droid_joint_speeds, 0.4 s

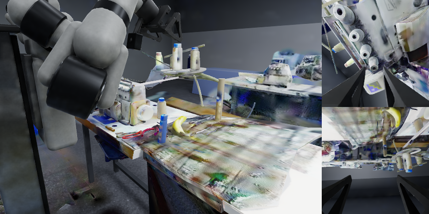R joints 38 70 117 -141 21 -68 -85, 275 -252 416, 78 2 -62, 0 100 4, 89. L joints -60 95 -109 -137 -46 44 11, 329 265 203, 90 -3 -44, -38 46 -80, 34. Camera -171 -732 388, 63 73 -28, 76 -65 0

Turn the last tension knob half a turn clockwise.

[0.00, 0.00, 0.00, 0.00, 0.00, 0.00, 0.00, 0.01, 0.02, -0.04, 0.04, 0.03, 0.03, 0.00, -0.01, 0.61]
